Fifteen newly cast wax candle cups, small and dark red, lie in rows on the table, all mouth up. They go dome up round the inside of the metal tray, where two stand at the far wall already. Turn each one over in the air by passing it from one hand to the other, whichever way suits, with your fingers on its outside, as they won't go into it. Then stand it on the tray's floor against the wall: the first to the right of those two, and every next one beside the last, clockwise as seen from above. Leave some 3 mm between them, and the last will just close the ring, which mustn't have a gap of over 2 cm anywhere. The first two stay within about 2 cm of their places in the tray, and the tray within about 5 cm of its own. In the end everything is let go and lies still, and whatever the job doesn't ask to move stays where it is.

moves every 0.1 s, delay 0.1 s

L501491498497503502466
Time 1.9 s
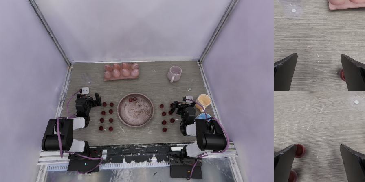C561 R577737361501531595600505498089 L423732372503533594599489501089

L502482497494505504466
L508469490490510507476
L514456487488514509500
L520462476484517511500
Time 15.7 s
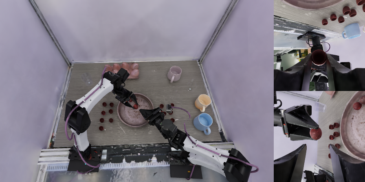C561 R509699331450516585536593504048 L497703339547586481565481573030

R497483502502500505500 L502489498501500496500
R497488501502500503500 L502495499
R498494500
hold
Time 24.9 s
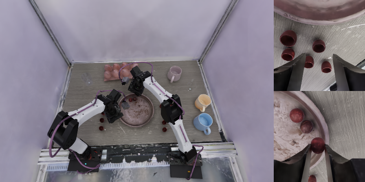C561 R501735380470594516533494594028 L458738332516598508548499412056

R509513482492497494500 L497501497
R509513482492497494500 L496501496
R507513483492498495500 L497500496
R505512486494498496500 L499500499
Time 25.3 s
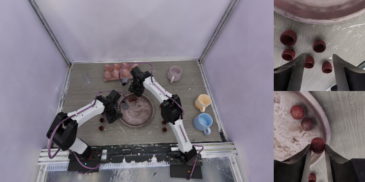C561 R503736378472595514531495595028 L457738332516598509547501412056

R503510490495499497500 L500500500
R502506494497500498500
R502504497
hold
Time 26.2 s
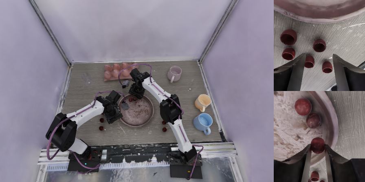C561 R504739375476597508530500596028 L457738332516598510547502412056

R495515503499499506500 L500518501
R495510506501499506500 L501515503
R495508508502500506500 L502515503
R495507508502500505500 L501514502
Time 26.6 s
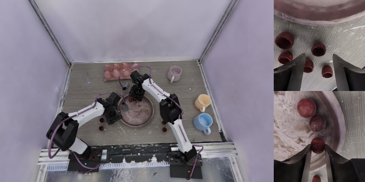C561 R504743373475597505529502596028 L457742332516598510547502412056

R496506508502500505500 L501513502
R496505509502500505500 L500514501
R497507508502500505500 L500513501
R497505507501500505500 L500511500
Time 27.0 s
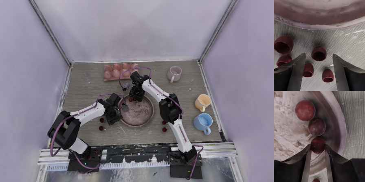C561 R503746373474597506528502596028 L457745332516598511547502412056

R497503507501500505500 L500508501
R497501507501500505500 L500506501
R497501507501500505500 L500505500
R497501507501500505500 L499505500
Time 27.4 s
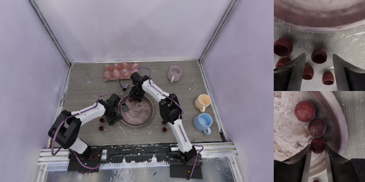C561 R503746373474596506528502596028 L457746332516598511547502412056

R497501507501500504500 L499505499
R497501507502500503500 L499505499
R497501507502500503500 L500503500
R497501506502499502500
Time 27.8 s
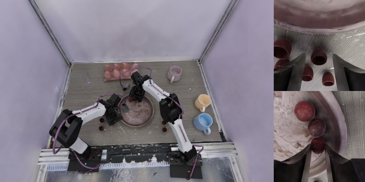C561 R503746373473596505529504596028 L457747332515598510547502412056

R497501506502500502500
R497501506503500502500
R497501506503500502500
R497499506503499502500
R497498506502500502500
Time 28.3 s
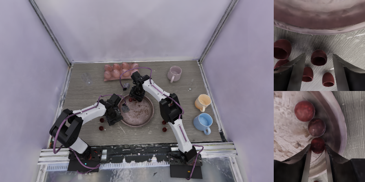C561 R503746373472596505529504596028 L457748332515598510547501412056

R497497506502500502500
R497498506502500502500
R497498506502500502500
R497499506502500502500
R497499506503500502500
R497499506503499502500
R497499506502500502500
R497499506502500502500
R497499506503500502500
R497499506503500502500
R497499506502500502500
R497499506502500502500
R497499506502500502514 L500499500499500500468
R497499506503499502505 L500499500499500500468
R497499506 L500499500499500500477
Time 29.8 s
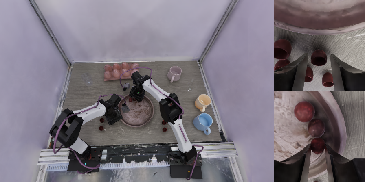C561 R503746374471596505529503596034 L457748332515598510547501412038

R500499502500500500494 L501499500500500500495
R502498499 L501499500500500500495
R502498499 L501499500500500500495
R502497499 L500499500500500500505
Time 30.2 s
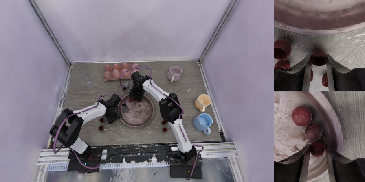C561 R502747375470595507528502596032 L457748332515598510547501412029

R501492500
R500488501
R499478500 L500492500
R501471498 L500485500
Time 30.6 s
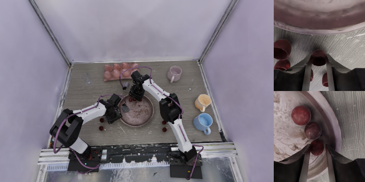C561 R502745376470595507528502596032 L457748332515598509547501412029

R503469494496502502500 L503476501501500496500
R503469492493504505500 L505470501503501492500
R505470487488507510500 L509464501506502485500
R506470484484510514500 L513460501508503480500
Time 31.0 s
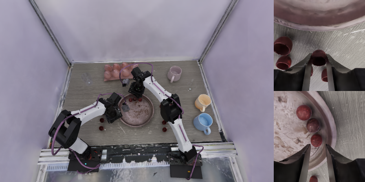C561 R502737376467594506529504596032 L458743332518598509546500411029

R505471479480512516500 L516461503509503477500
R503468477479513518500 L518465501509503476500
R500464475480513520500 L521470499508504476500
R498463473480513521500 L523472499508504475500
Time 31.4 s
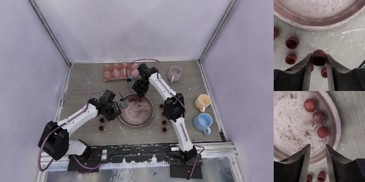C561 R505732374455589495537524590032 L462731333538591518545499411029

R499459471480513522500 L524473499509505474500
R499454470480513522500 L526472501510504473500
R498451470481513523500 L527471502510504473500
R497451470481513523500 L529469503510504472500
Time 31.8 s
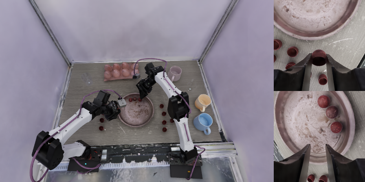C561 R507727368440578485542547578032 L468723333557579523541497409029

R497454469481513523500 L530469504510503471500
R496455473482513524500 L530468504510503471500
R496455475483513524500 L531467504510503471500
R495455477483513524500 L532464506511503470500
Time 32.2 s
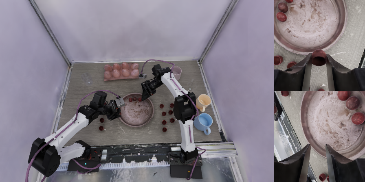C561 R510720360425563480542568560032 L475717333574562527537495407029

R495455477484513524500 L532463506511503470500
R495455477484513524500 L532462505512503470500
R495455477484513525500 L533460504512503469500
R495455478485513525500 L533458504513503469500
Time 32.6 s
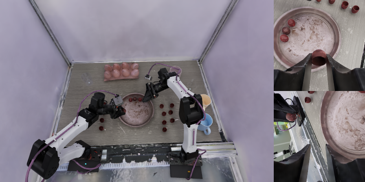C561 R510713353413546481536585539032 L483710336586541530535494407029

R493456479485513525500 L534458503513504468500
R492456480486512525500 L534458504513504469500
R490459485488510523500 L528464503512503471500
R490462491491508521500 L522465501512503474500
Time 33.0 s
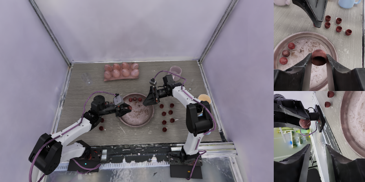C561 R510707345404526489524596517032 L492704338594517530531494405029

R491465496494506518500 L516466500512502477500
R492469495495505515500 L512469499511501480500
R493471494498503512500 L507474497509501484500
R492471494500502511500 L505479496507500486500
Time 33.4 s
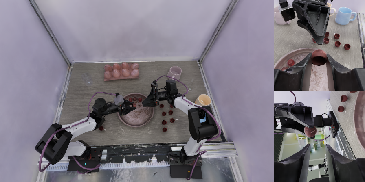C561 R508705344401513496513599503032 L498699339596499528528496404029

R491471494502502510500 L505482497506500487500
R490476492501502510500 L506486497505500487500
R490482490500502508500 L505488497504500489500
R491486493500501506500 L501489497503499491500
